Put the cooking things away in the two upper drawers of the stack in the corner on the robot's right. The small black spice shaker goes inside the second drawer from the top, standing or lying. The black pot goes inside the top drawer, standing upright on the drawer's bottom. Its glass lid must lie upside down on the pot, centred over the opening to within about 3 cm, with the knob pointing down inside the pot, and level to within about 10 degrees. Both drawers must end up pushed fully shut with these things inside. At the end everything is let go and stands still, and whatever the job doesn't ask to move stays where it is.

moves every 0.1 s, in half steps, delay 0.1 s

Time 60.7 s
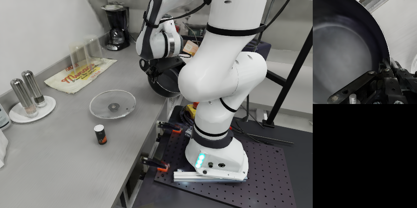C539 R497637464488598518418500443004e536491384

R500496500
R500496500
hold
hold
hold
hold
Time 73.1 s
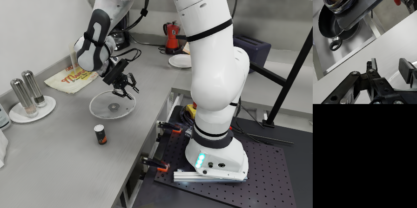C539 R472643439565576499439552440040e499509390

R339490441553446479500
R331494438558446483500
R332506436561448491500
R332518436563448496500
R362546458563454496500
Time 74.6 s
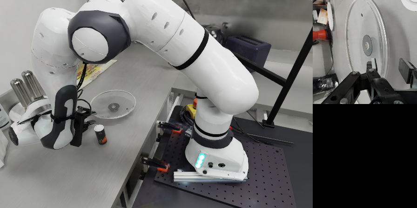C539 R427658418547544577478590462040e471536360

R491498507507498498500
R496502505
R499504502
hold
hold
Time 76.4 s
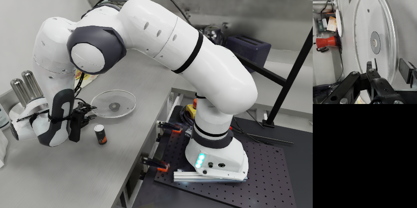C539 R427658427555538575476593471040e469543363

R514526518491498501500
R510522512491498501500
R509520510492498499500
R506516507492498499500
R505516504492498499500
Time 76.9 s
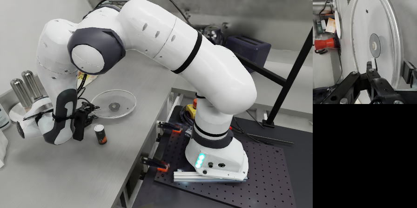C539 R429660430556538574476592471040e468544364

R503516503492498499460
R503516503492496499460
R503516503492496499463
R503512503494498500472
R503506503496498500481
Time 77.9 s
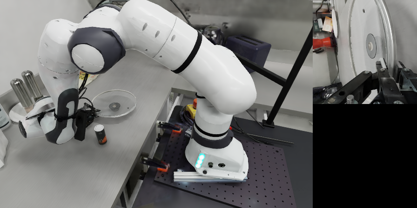C539 R429662431555540574476592468014e468544365

hold
hold
R503482499
R503466497
R503432497
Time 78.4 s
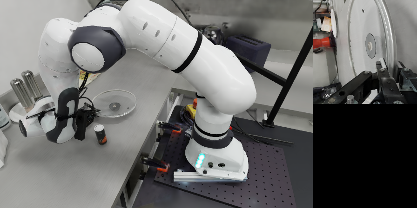C539 R429662431554541573476591467014e469542365

R503400497
R503368497
R504350495
R508350497506502496490
R514354497509502493490
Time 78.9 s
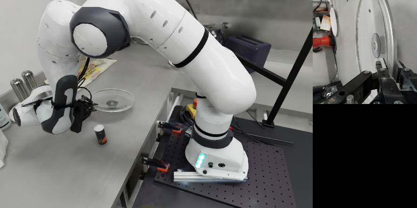C539 R427651431553545572473589464015e472534366

R517388496510502491490
R519418496510502491490
R517444496510502491490
R514454497512502492490
R510458497512502492490
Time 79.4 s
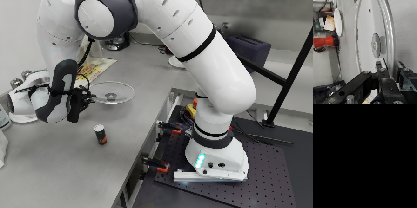C539 R428640431553546571473589463015e477525366

R506456496512502492490
R505458498511502493490
R504464501508502495490
R502476505508500497490
R502490507
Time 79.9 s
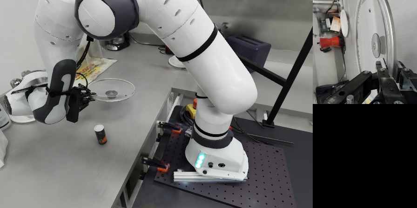C539 R429636430554542573475591466015e478524364

R500500506
R501504503
R500506500
R500506500
R500506500
R500506500
R498506499
R498504499
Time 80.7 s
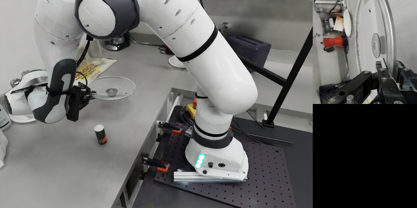C539 R429634431554540574476592468015e478524364

R498504499
R496502499
R496500499
R496500499
R502502507499504502490e500502506
R519506529499510502490e498504523
R545512562499522504490e499506547
R577520600500536506490e501510575
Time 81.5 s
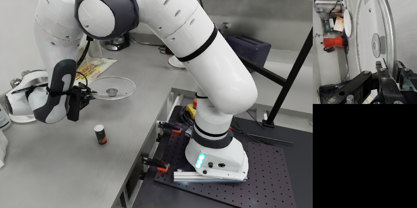C539 R430635432555540573476592468015e478524366

R613528631501550509490e508514604
R644536649500562511490e516516626
R673542653502570511490e528520641
R696546647501578513490e542520649
R717548634503582514490e558522652
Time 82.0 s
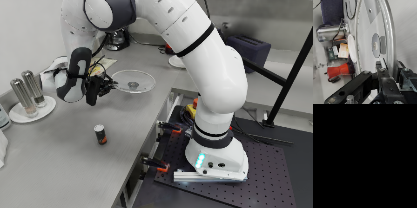C539 R454638460574541554465591480015e481526384

R728548615505586515490e573522650
R734546593506586513490e586520644
R732544571506584513490e597520633
R721542548507580511490e603518618
R704538526507576509490e603518601
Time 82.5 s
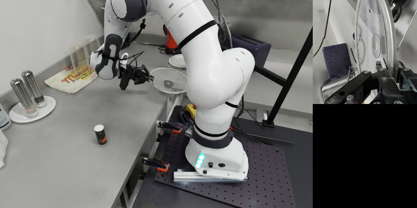C539 R501646485589544514455589504015e495530411

R679534508507568509490e599516583
R645528495508560507490e587514565
R608522487506548507490e570510546
R562516483505536504490e547508529
R520510480503522503490e524506516
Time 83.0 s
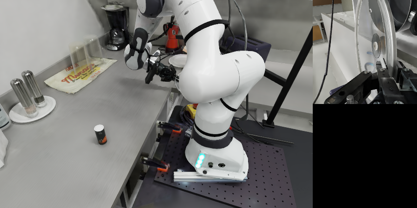C539 R536651490587547484457587524015e512532425

R493506480501514503490
R482504480501510503490
R483502483501510503490
R489502483499510502490
R493502485499508502490
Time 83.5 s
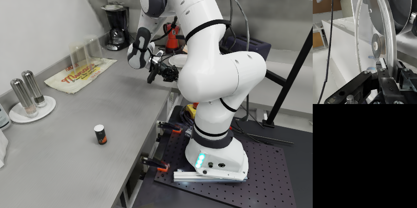C539 R537651489586547480458587527015e514533427

R496502488499506502490
R497502492
R500502496
hold
hold
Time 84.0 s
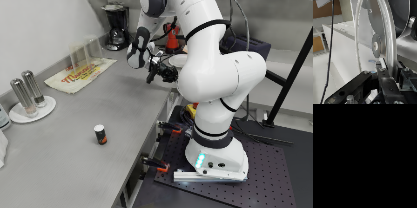C539 R536652487585548478459587528015e514533427

hold
hold
hold
hold
R528508500502510501490
R555518497506518502490
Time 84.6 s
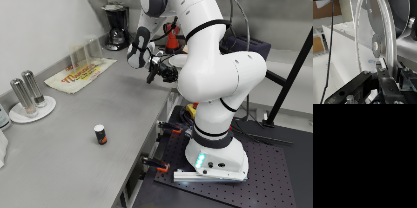C539 R537652487585548477458587528015e515533428

R592530490508528501490
R616540487510536502490
R626552477511538500490
R627560469511538500490
R618568444510538497490
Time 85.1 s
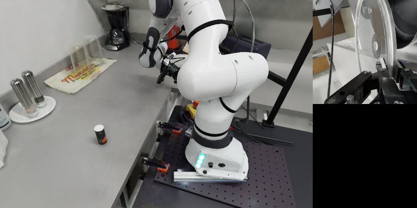C539 R554656484579548462466586539015e522535432

R606572423506536496490
R582576392498526493490
R562576372492514493490
R519574383484488498490
R485570400476464506490
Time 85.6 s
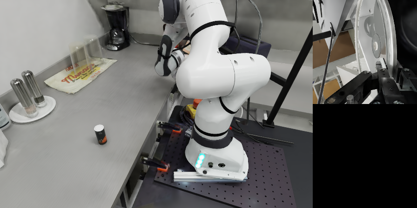C539 R572670468572544446478588543015e529541436

R458552441475446510490
R444538472473436513490
R450528496477440515490
R462526509480448518490
R491524518487466517490
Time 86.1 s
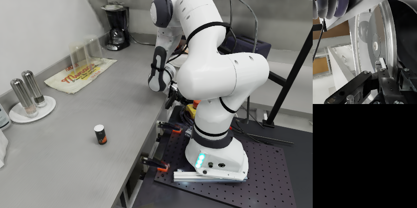C539 R563680459583541462465591522015e522544435

R510524523494482515490
R521522523498494512490
R524518522500498511490
R521520519501496513514
R515524512502494518507
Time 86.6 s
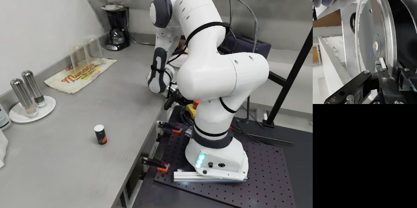C539 R562684462583546467458589519015e522544435

R510524508501494520513
R507524503503492520513
R499522502503492525500
R493516502505492527500
R489508500506494528500
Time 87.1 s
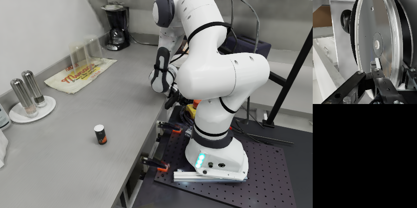C539 R562687464579553469452585522028e525543436

R485504501506494530500
R481500499507492533500
R478496500507492533500
R475494497506492534500
R474492496506492534500
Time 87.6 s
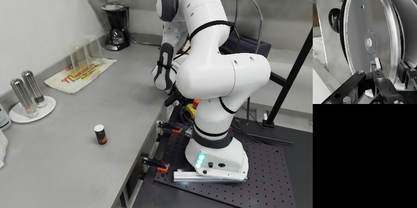C539 R560688466572563472442577526028e528538435

R469488497506492530500
R467484496504492523500
R463482497502492518500
R460484498501492515500
R468490494499494515500
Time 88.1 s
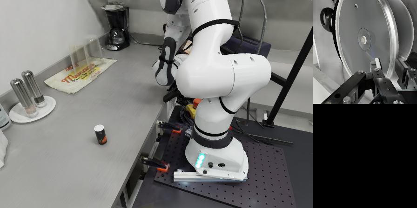C539 R556685468566571475435571528028e531532433

R480496490498494512500
R489500485498496512500
R492504482496496511500
R492504482496496509500
R491504484496496509500
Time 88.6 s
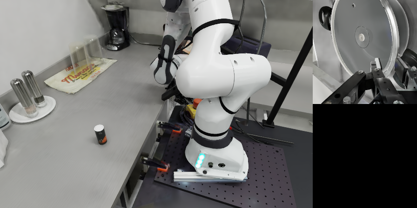C539 R554683469566572476434570528028e531531432

R490504488498498510500
R492504493499498508500
R495502496500500506500
hold
hold
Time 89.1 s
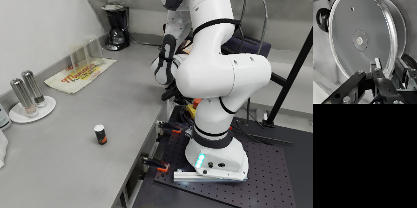C539 R553684467563574476431567526028e531529431

hold
hold
hold
R476492495494490511500
R451482488487478523500
R427472479483468532500
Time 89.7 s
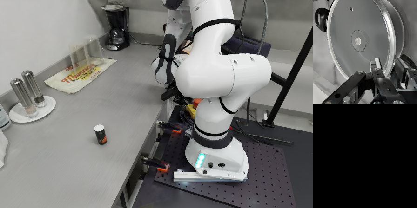C539 R551684467561576476428565523028e532528431

R416462472482462536500
R413460465482458536494
R413462458480456535494
R414470450478454535490
R416476445478452535494
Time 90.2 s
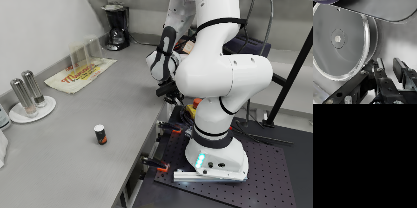C539 R534679463548586481412548496022e535520426

R420484433477450532489
R425488427478450530493
R435494413477450528488
R443498403475450527493
R457504394474452524492
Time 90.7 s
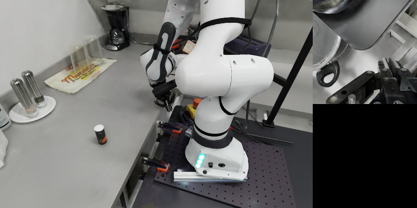C539 R518677450536591481412527462005e537515422

R468510387472452524500
R478516389472454524500
R483522393472456524500
R488534414474458522500
R492548431476462523500
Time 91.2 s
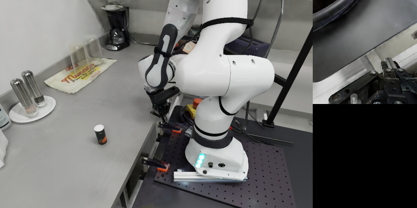C539 R512679429529592473425504434000e538515422

R501558470484466520500
R507564503492470516500
R509552516498480512500
R506538519500488506500
R501526515501492503500
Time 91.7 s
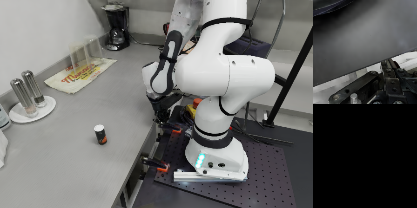C539 R513686423524593471438491422000e541519426

R498520512
R498516512
R498516510
R499516508
R500514504
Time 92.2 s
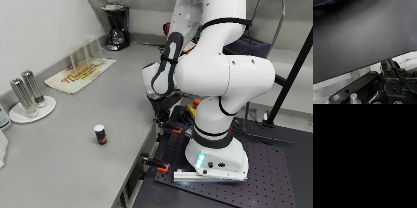C539 R513687425524593472440491420000e541521427

R499508502
R497504501
hold
hold
R502496501
